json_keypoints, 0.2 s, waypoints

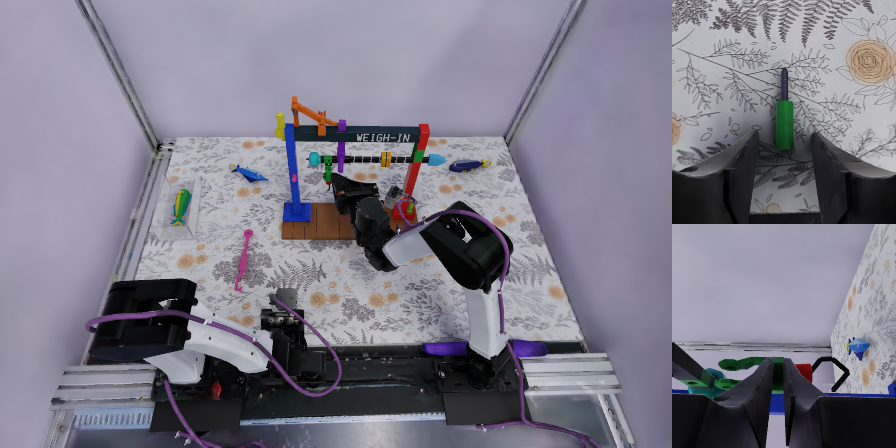R 445 1 171, 99 16 1, 1 0 -100, 10. L 128 128 20, 87 -2 -49, -3 -100 -2, 40. Camera -199 42 899, 57 -4 -82, -3 -100 2
{"right": {"points": [326.9, -18.2, 170.0, 445.3, 0.7, 186.1, 445.6, 0.8, 156.4]}, "left": {"points": [23.7, 130.3, 78.3, 127.4, 97.7, 19.4, 129.5, 157.6, 20.3]}}

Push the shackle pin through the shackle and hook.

{"right": {"points": [327.0, -19.1, 171.2, 445.3, 0.8, 181.6, 445.4, 0.7, 161.6]}, "left": {"points": [22.4, 130.4, 78.5, 125.2, 95.6, 18.9, 127.6, 156.4, 18.6]}}
